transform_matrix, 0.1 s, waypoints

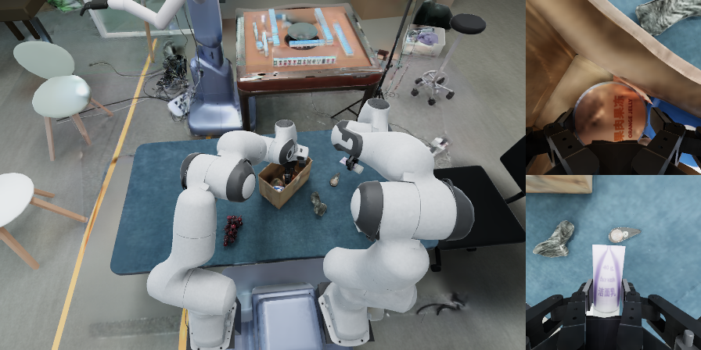R 480 -346 228, -1 0 -100, 71 -71 -1, 31. L 538 -105 54, -16 -12 -98, -96 27 13, 85. Camera -181 38 1169, 56 -1 -83, -5 -100 -2
right matrix: 0.708 0.706 -0.006 0.480 0.706 -0.708 0.002 -0.346 -0.003 -0.006 -1.000 0.228; gripper: 0.031
left matrix: -0.248 -0.955 -0.163 0.538 -0.956 0.269 -0.121 -0.105 0.159 0.126 -0.979 0.054; gripper: 0.085

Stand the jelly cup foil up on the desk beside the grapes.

right matrix: 0.711 0.704 -0.005 0.480 0.704 -0.711 0.000 -0.346 -0.003 -0.004 -1.000 0.228; gripper: 0.000
left matrix: -0.245 -0.957 -0.155 0.538 -0.954 0.267 -0.139 -0.106 0.174 0.113 -0.978 0.050; gripper: 0.060
